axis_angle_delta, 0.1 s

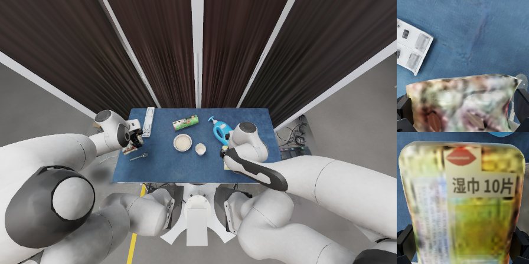R 274 -184 112, -20 2 -98, 6 -100 -3, 74. L 366 421 116, 0 -1 -100, -87 -49 0, 80. Camera 121 -1 898, 38 3 -93, 4 -100 -1

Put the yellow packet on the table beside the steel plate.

right position: -0.5 3.7 -1.6; rotation: -0.92 0.29 -0.26 1.7; gripper: 6.0
left position: 0.0 0.2 -0.2; rotation: 0.72 0.70 -0.05 0.2; gripper: 8.0
